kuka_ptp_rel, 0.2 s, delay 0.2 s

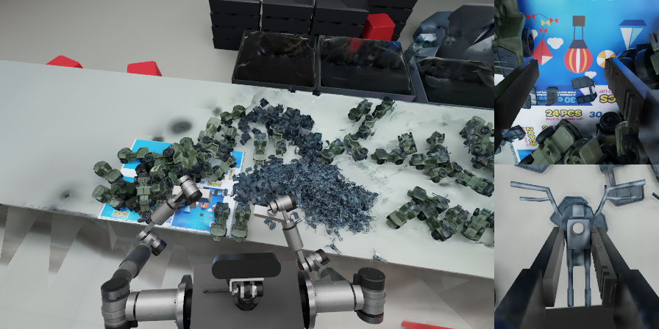R joints 132 -106 -106 -81 -11 114 33, 415 -144 103, 24 -7 -97, -27 -96 0, 17. L joints -132 -90 137 -96 -27 115 135, 480 212 175, 17 -3 -99, 16 99 0, 44. Camera -105 9 1384, 55 -3 -83, -4 -100 1

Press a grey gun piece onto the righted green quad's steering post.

R: PTP_REL {A1 7.49, A2 -5.74, A3 1.09, A4 13.11, A5 -0.36, A6 -4.80, A7 3.42}
R: GRIP(0.0)
L: GRIP(43.8)
